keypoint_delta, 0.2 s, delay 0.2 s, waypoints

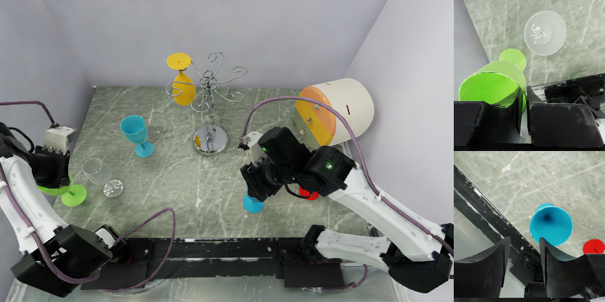R 104 622 264, -47 83 30, 66 11 74, 43. L -428 640 283, 4 90 43, 97 6 -23, 6. Camera 854, 3 86 52, 100 -4 0

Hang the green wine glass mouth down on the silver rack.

R503499497475477509489495503 L548509462499501499509503493
